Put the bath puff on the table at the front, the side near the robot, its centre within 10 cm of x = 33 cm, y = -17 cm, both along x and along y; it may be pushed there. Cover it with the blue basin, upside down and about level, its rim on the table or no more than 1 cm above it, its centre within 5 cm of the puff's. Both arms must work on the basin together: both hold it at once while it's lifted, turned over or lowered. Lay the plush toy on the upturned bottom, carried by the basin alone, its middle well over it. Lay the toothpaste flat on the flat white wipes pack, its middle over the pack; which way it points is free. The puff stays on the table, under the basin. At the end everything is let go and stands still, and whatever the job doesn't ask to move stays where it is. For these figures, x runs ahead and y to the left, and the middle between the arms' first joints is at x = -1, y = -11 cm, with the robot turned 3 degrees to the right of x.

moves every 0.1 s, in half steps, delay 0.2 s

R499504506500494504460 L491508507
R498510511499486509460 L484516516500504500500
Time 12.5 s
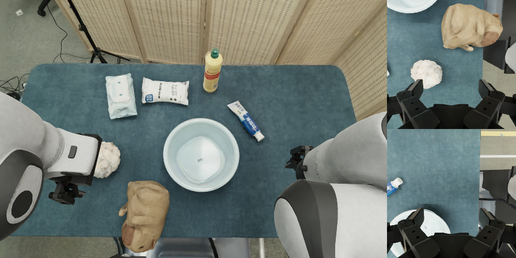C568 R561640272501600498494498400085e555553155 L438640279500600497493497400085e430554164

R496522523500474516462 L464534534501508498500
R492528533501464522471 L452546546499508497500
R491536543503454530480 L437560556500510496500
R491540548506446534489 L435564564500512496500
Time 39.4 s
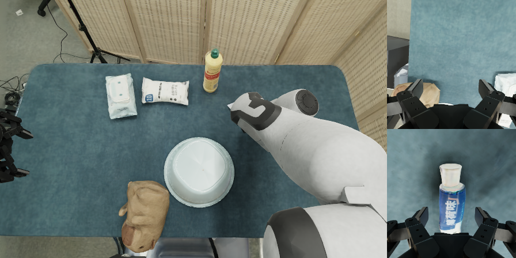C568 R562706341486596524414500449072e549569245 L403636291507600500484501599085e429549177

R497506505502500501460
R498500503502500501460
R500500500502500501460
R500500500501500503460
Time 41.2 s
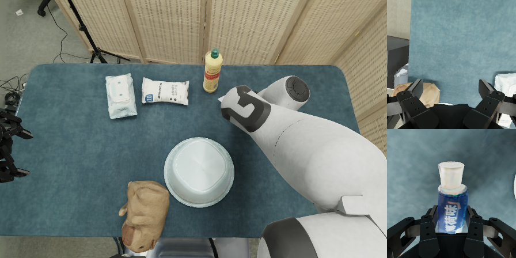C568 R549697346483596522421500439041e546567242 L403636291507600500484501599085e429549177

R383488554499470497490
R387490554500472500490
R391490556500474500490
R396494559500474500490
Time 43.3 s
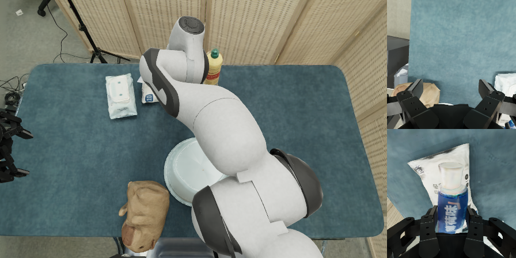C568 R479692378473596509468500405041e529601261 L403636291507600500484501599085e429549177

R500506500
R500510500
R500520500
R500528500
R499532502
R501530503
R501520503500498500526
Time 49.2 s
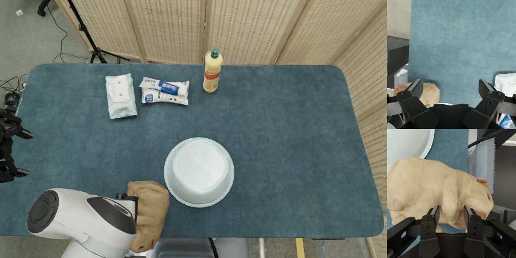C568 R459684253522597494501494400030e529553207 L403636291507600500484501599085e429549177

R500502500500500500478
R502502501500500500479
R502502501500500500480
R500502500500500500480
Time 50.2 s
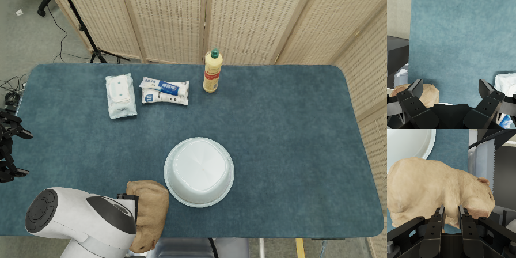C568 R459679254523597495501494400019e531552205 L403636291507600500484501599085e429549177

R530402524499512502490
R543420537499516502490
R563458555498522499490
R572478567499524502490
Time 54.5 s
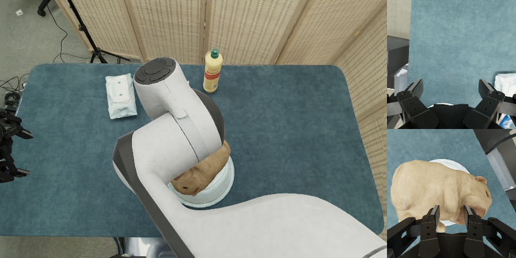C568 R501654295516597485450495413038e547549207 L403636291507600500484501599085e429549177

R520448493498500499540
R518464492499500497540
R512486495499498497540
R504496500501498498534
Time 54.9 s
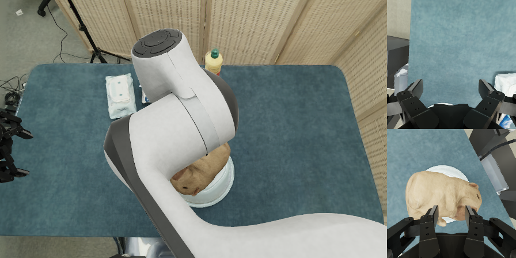C568 R504640294516597484450494414046e550548202 L403636291507600500484501599085e429549177

R502500501500500500526
R502502501500500500518
R502500501500500500509
hold
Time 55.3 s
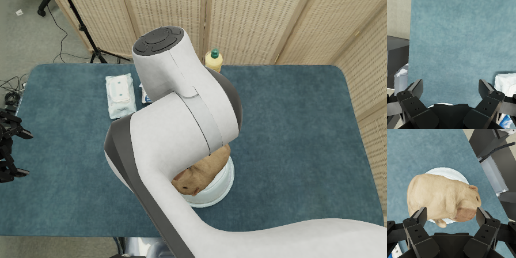C568 R505639294516597484451494413085e551547201 L403636291507600500484501599085e429549177

hold
hold
hold
hold
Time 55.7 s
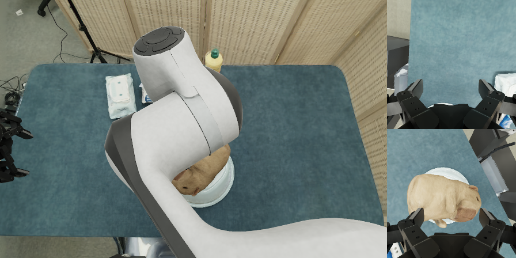C568 R505639294516597484451494413085e551547201 L403636291507600500484501599085e429549177

hold
hold
hold
hold
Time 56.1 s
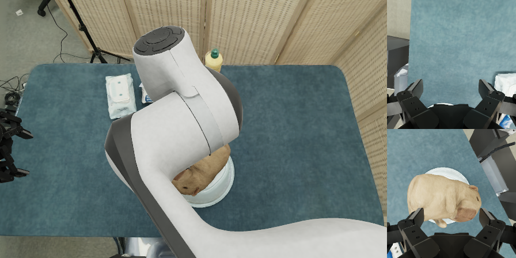C568 R505639294516597484451494413085e551547201 L403636291507600500484501599085e429549177

hold
hold
hold
hold
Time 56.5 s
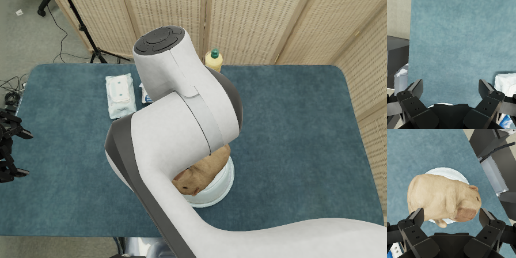C568 R505639294516597484451494413085e551547201 L403636291507600500484501599085e429549177

done
